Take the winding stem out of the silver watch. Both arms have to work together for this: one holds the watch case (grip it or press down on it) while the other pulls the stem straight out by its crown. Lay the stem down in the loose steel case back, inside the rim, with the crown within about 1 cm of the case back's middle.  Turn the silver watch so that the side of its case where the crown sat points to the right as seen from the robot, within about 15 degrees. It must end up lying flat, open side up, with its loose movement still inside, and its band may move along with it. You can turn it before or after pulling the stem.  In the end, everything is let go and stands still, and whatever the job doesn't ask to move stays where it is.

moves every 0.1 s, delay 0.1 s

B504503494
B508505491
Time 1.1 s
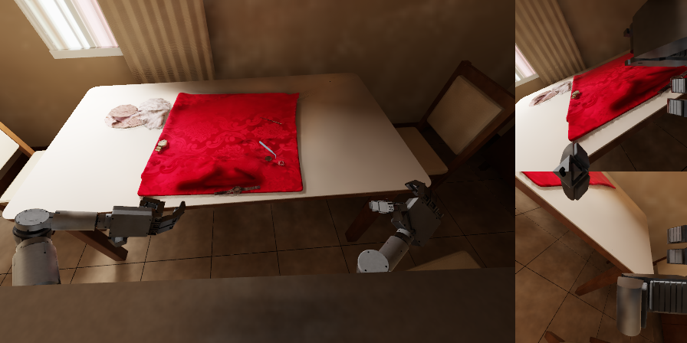C552 R612668346481569570403496477124e610633242 L405672345466546582594509534129e391629256 E500550

B512508487
B515510486
B517511484
B517512484
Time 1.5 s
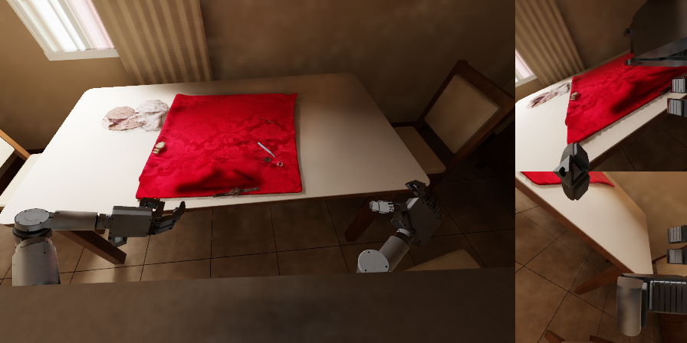C553 R611669342482569570402496479124e606634237 L404673345468546583594509532129e388630255 E500550

B517512484
B517512484
B517512483
B517512483
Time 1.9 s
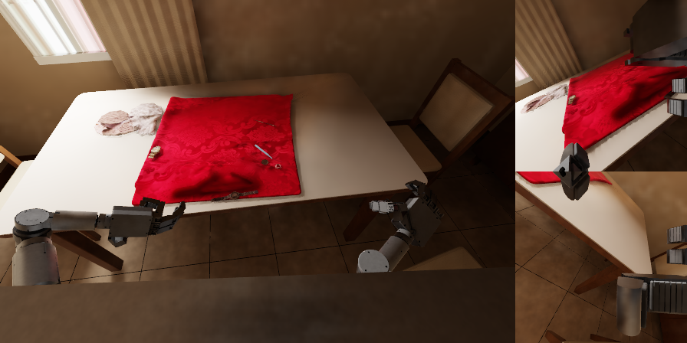C551 R609667341482569570402496478124e606632237 L402671343467546582594509533129e387628253 E500550

B517511483
B517511484
B517511484
B517512484
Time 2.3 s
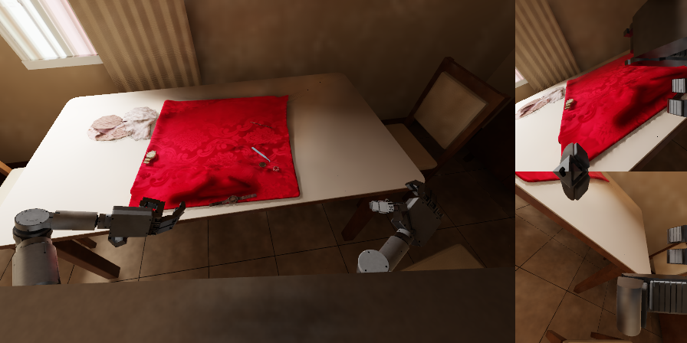C552 R612665345482569570402496478124e609630241 L406669347467546583594509532129e390626258 E500550

B517512484
B517512483
B517512484
B517512484
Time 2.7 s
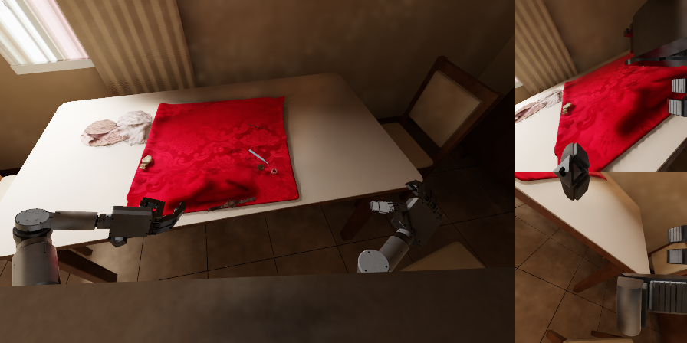C552 R610669346482569570402496479124e606635242 L403674349468546583594509532129e387630260 E500550

B517512484
B517512483
B517512483
B517512483
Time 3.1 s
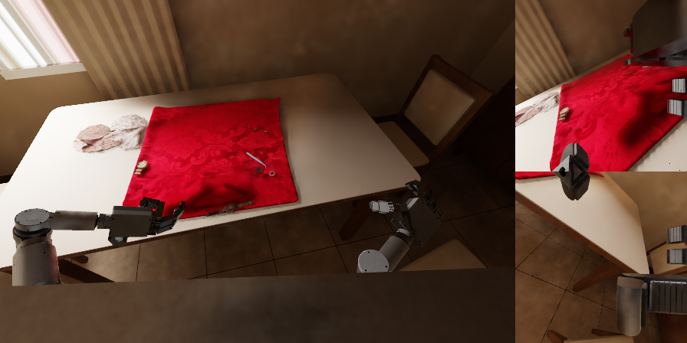C552 R613667344482569570402496479124e608632240 L406671348468546583595509531129e390628258 E500550

B517511484
B517511484
B517511484
B517512484
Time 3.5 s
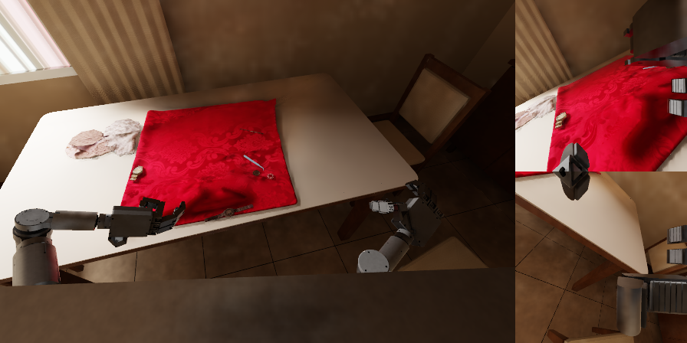C551 R610665348481569570403496478124e607630243 L403669349467546582594509533129e389626259 E500550

B517512484
B517512484
B517512484
B516512484
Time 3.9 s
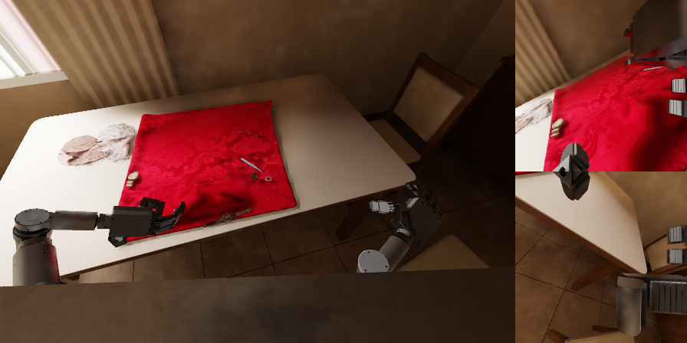C551 R610663350481569570403496478124e607629245 L403667350467546582594509533129e389624260 E500550

B516512483
B516512483
B517512484
B517512484
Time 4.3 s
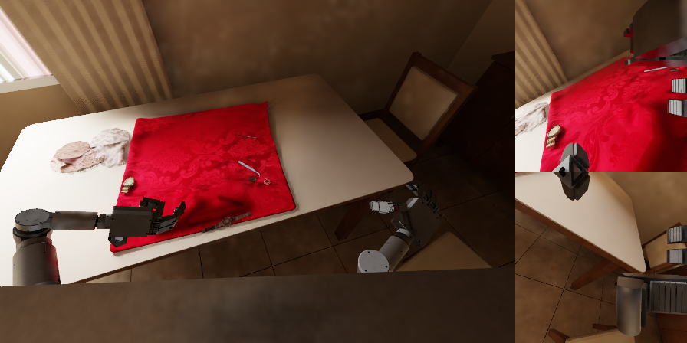C552 R609666343482569570402496478124e605631239 L402670345467546582594509533129e387627255 E500550

B517512484
B517512484
B517512484
B517512483
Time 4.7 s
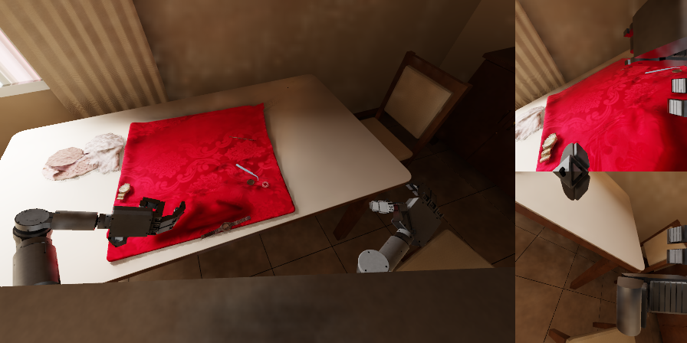C552 R611666346482569570402496479124e607631242 L404670348468546583594509532129e389627259 E500550

B517512483
B516512484
B516512484
B516512484
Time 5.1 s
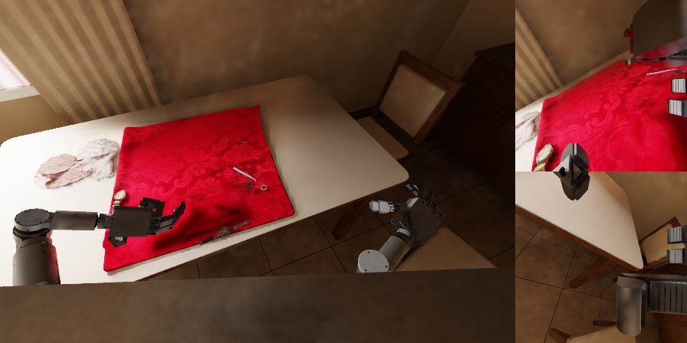C553 R609665346481569570403496477124e607631241 L402670344466546582594509534129e388626255 E500550

B516511484
B517511484
B517512484
B517512484
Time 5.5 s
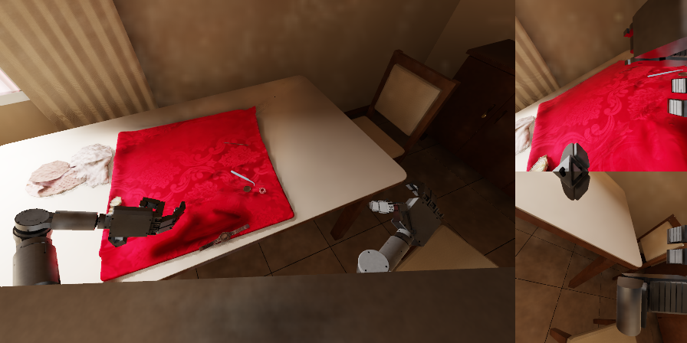C551 R611663348481569570403496478124e608628244 L404667349467546582594509533129e389624259 E500550

B517512483
B517512483
B516512484
B516512484
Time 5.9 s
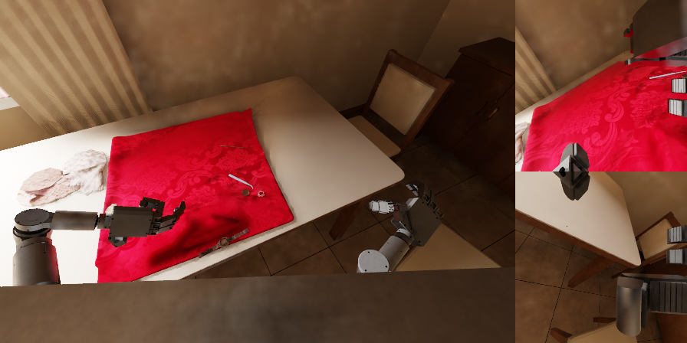C551 R612662348481569570403496477124e610628244 L406667348467546582594509533129e391623258 E500550

B516512484
B516512484
B517512483
B517512483
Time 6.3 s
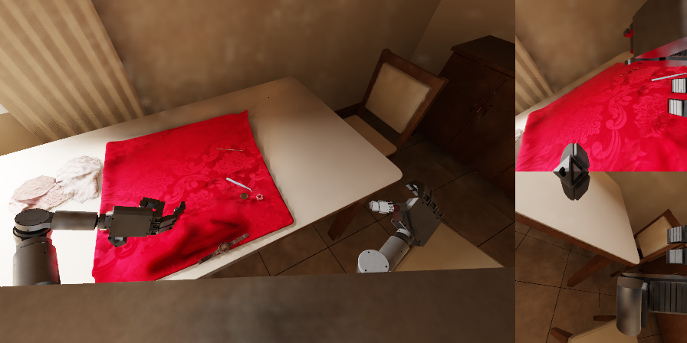C552 R611664345482569570402496479124e608630240 L405668347468546583594509532129e389625258 E500550

B517512483
B516512484
B516512484
B516512484
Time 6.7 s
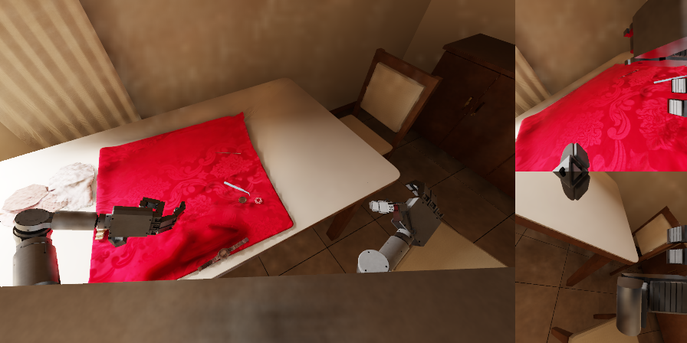C551 R612664347481569570403496478124e609629242 L405668347467546582594509533129e391625257 E500550

B516512484
B516512483
B516512483
B516512484
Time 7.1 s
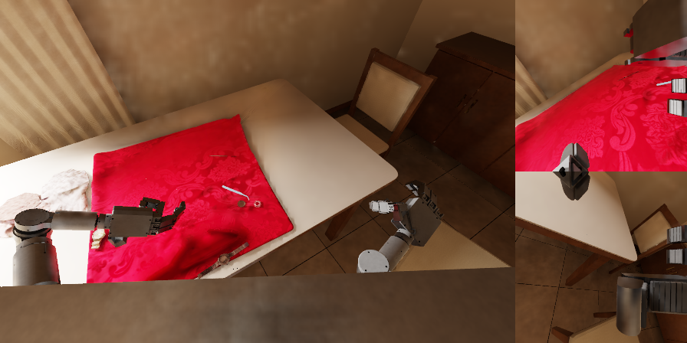C552 R616664347481569570403496478124e613630243 L409668348467546582594509533129e394625258 E500550

B516512484
B517512484
B517512484
B517512484
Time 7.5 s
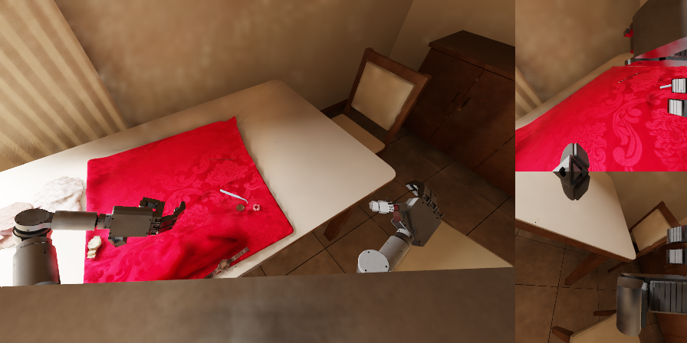C551 R609665347482569570402496479124e604630243 L402669351468546583595509531129e386626261 E500550

B516512484
B516512484
B516512483
B516512483
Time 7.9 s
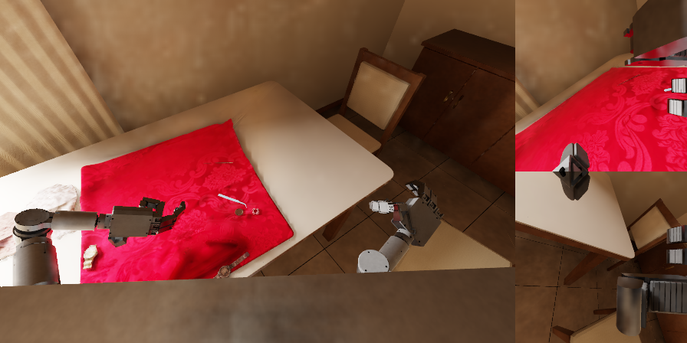C551 R611666347482569570402496478124e607632243 L404670349467546583594509532129e389627260 E500550

B516512483
B516512484
B512509488
B508507493
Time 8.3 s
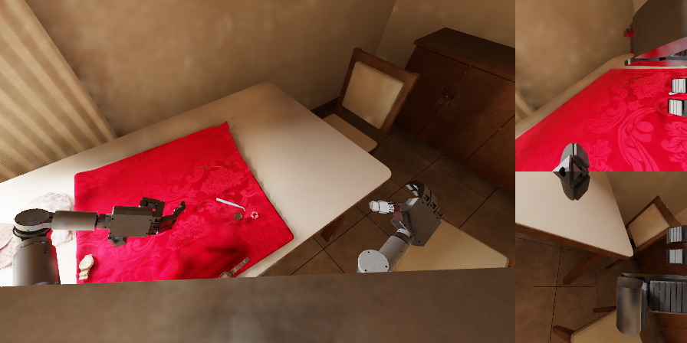C552 R607665345482569570402496479124e604630241 L401669349468546583594509532129e385626258 E500550

B504504496
hold
hold
hold
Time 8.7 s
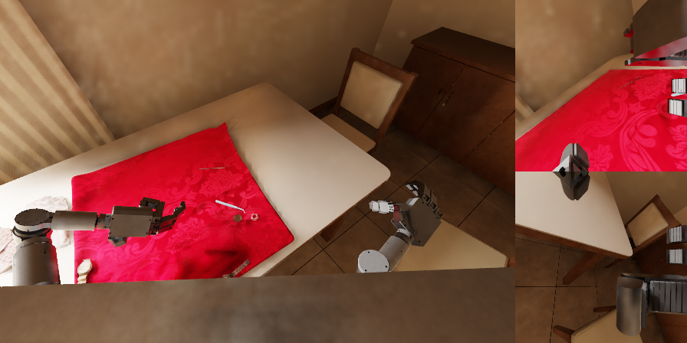C551 R611664349481569570403496477124e609630244 L404669347466546582594509534129e391625257 E500550

hold
R491500499499498502489 L505500496498500499489
R482500498498496504489 L510501492496501499489
R471499498497494506493 L516500487494502498496
R462499497496493508491 L520500483491502497495
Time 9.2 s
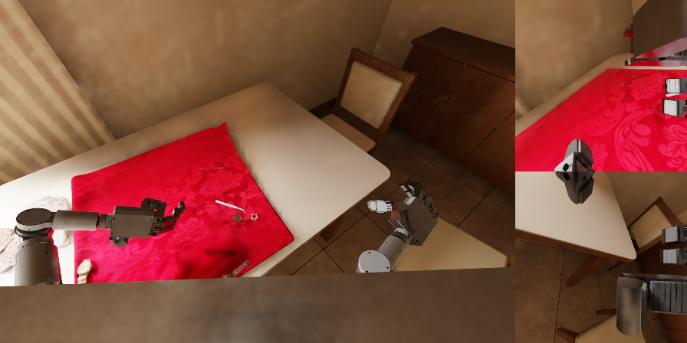C551 R604663349474570567404491472102e609630243 L408668344468551580594508533112e393626257 E500550

R451499496494490510493 L526501478489502496496
R442499495493488512491 L531501474487503495500
R439499494493488514489 L534501472486503495493
R436499494493487514491 L535500471486503495500
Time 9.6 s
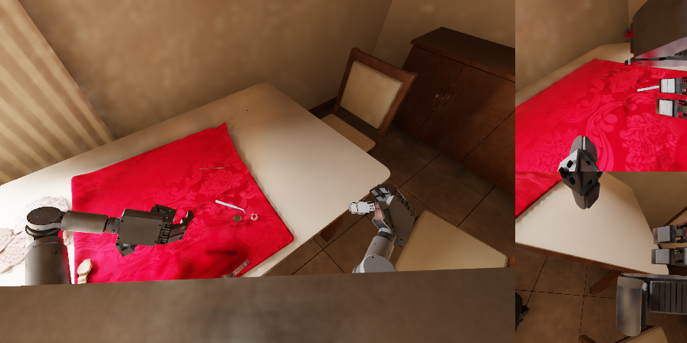C551 R581663346452570553413471459084e606630240 L421669334475568569596507528102e398627256 E500550

R435499494493487514491 L535501471486503495495e507502493
R436499494492487514492 L535501471486504495495e504501493
R434498495492487514489 L535500471486504495494
R435498495493487514491e477499500 L535500472486503495495
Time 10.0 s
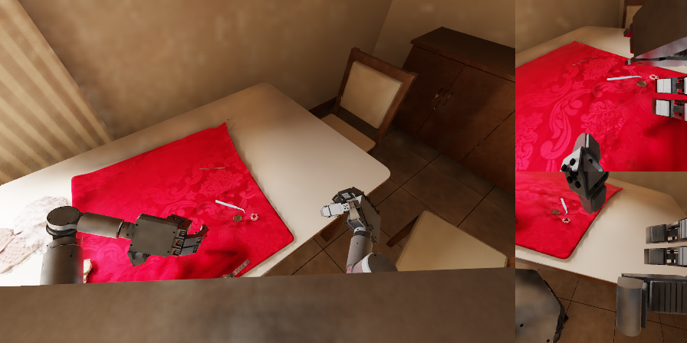C551 R553664341430564532431449449065e600630240 L437669322484583553597505522089e403627254 E500550

R433497495493487514487e475498500 L536501470485503495495
R434497495493487514491 L536501470485503495495e508500494
R437498495493487514491 L534500472486503495493e504500494
R438498495493488513492 L533500473487503495495
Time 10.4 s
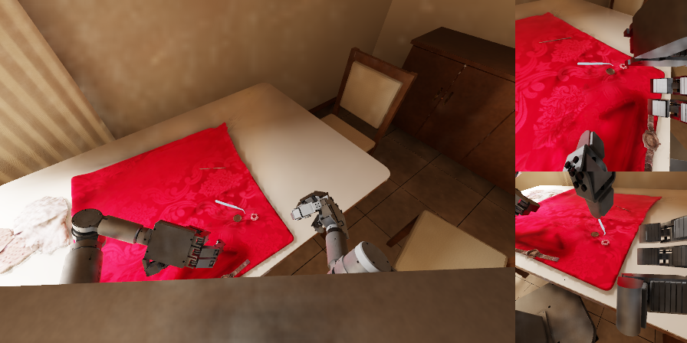C551 R525663338414550510454431444044e591630242 L453670309493594534599501517076e409627252 E500550

R446498496494489511487e479496509 L529501476489503495495
R452498496494490510491e481496507 L526501478489502496495
R462499497495493509489 L521500483491502497493
R469498498497494507492 L517500487493502497495e499500498
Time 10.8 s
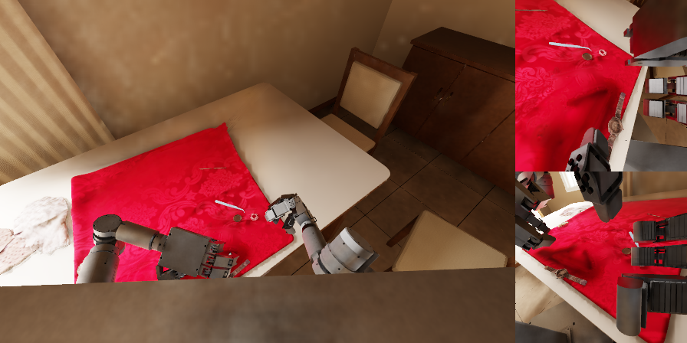C551 R504663335407537493473420446021e584628246 L465670301501598519599496514065e412627251 E500550

R477499498497495505490 L512501489495501498494e495501498
R483499499498497504492 L508500493497501499495
R491500500 L504500497
R497500500
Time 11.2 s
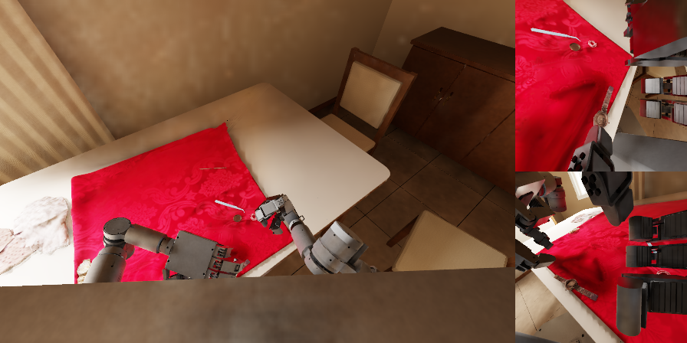C551 R496663334406531487480418447007e582628249 L468670297503599513599495512055e412627250 E500550

hold
hold
R500507500e500507500 L500507500e500507499
R500514500e500514500 L500514500e500514499
R500518500e500518500 L500518500e500518499
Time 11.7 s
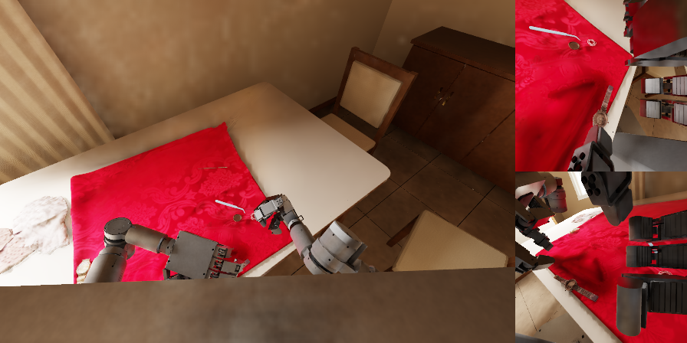C552 R493666331406531487480418447007e578632245 L465674294503599513599495512055e409631247 E500550

R500518500e500518500 L500518500e500518499
R500518500e500518500 L500518500e500518499
R500511500e500512500 L501512500e501512499
R500506500e500506500 L500506500e500506499
